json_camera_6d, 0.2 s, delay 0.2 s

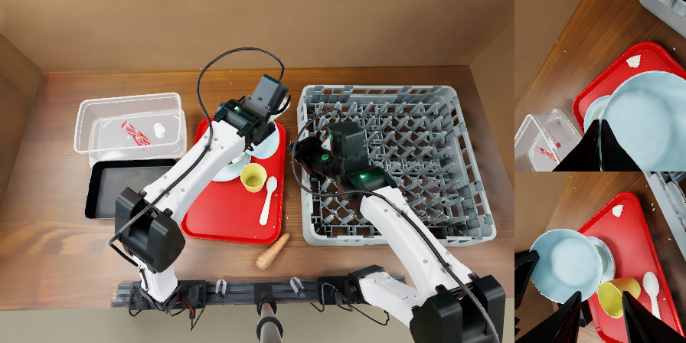R 101 -51 735, -51 -28 81, 60 56 57, 38. L -14 -139 747, -4 -26 97, 65 73 22, 4. Camera 862, 0 -35 -94
{"right": {"position": [0.101, -0.051, 0.735], "rotation": [0.619, -0.777, 0.120, 0.596, 0.563, 0.573], "gripper": 0.038}, "left": {"position": [-0.014, -0.139, 0.747], "rotation": [0.761, -0.633, -0.141, 0.647, 0.730, 0.219], "gripper": 0.004}}

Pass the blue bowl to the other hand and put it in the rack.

{"right": {"position": [0.100, -0.052, 0.733], "rotation": [0.618, -0.777, 0.118, 0.594, 0.560, 0.578], "gripper": 0.039}, "left": {"position": [-0.007, -0.143, 0.739], "rotation": [0.699, -0.690, -0.187, 0.715, 0.683, 0.150], "gripper": 0.000}}
